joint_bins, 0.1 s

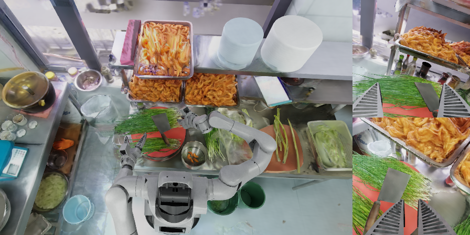R joints -4 -58 -69 -131 118 -52 -52, 500 -25 350, 48 35 -81, 64 -77 5, 27. L joints 141 -16 -10 -167 -17 32 -12, 355 251 371, 93 -3 -38, 9 -95 30, 119. Camera -145 6 1602, 46 0 -89, 4 -100 2

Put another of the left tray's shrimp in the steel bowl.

130 136 128 135 125 130 128 56 128 128 128 128 128 128 128 253
